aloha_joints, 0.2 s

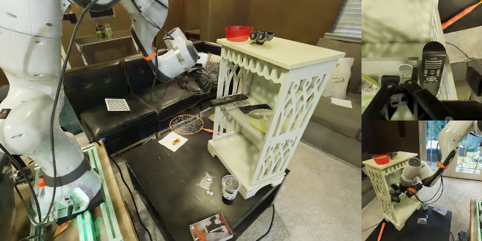R joints -13 22 25 -120 -64 161 75, 659 148 509, 50 -6 -86, 16 99 2, 68. Camera 134 -512 925, 40 71 -58, 86 -51 -4
[-0.225, 0.379, 0.431, -2.092, -1.111, 2.804, 1.306, 0.77]

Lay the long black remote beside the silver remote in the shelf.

done
